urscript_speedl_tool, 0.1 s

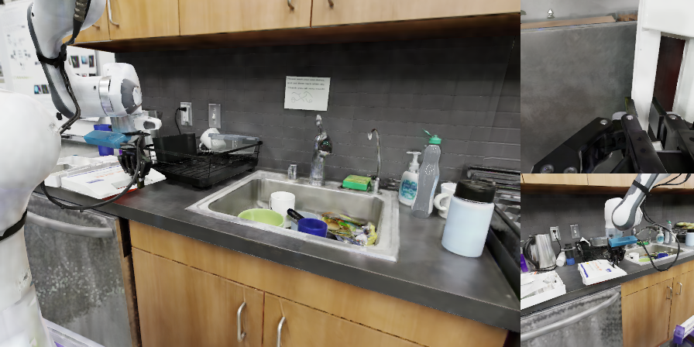R -366 277 818, 4 100 7, -86 0 51, 18. Camera 320, 1 27 96, 100 -3 0

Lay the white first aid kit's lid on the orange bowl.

speedl(in_tool([0.001, -0.001, 0.007, 0.00, 0.00, 0.00]), a=5)
rq_move(255)
